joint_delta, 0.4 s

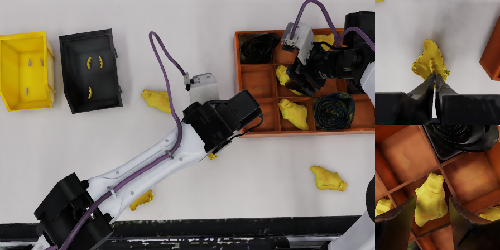R joints -5 118 87 -44 -37 -63, 435 -258 58, 26 60 -76, 90 -43 -3, 50. L joints -53 128 106 -60 -15 -65, 282 -54 54, 29 3 -96, 21 -98 3, 4. Camera 155 -8 863, 19 0 -98, 0 -100 0

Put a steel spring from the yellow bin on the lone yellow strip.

R499476488509499499506 L504522506494502504515
